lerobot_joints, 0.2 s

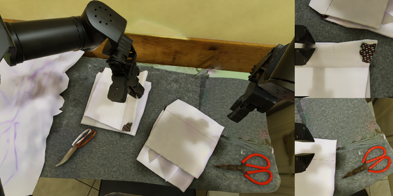R joints 35 -139 -41 -115 89 -68 -28, 366 -245 200, -4 2 -100, -90 42 4, 24. L joints 65 155 47 -80 -3 -47 -40, 440 84 96, -3 -22 -97, 11 97 -23, 9. Camera 157 12 758, 38 4 -92, 11 -99 0
{"right_j1.pos": 34.7, "right_j2.pos": -139.3, "right_j3.pos": -41.1, "right_j4.pos": -115.4, "right_j5.pos": 88.5, "right_j6.pos": -68.4, "right_j7.pos": -27.8, "right_grip.pos": 23, "left_j1.pos": 64.7, "left_j2.pos": 155.3, "left_j3.pos": 47.5, "left_j4.pos": -80.0, "left_j5.pos": -2.8, "left_j6.pos": -46.9, "left_j7.pos": -40.2, "left_grip.pos": 9}

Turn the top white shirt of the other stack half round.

{"right_j1.pos": 34.7, "right_j2.pos": -139.3, "right_j3.pos": -41.1, "right_j4.pos": -115.4, "right_j5.pos": 88.5, "right_j6.pos": -68.4, "right_j7.pos": -27.8, "right_grip.pos": 24, "left_j1.pos": 66.3, "left_j2.pos": 155.3, "left_j3.pos": 47.7, "left_j4.pos": -79.3, "left_j5.pos": -3.8, "left_j6.pos": -46.4, "left_j7.pos": -38.4, "left_grip.pos": 0}
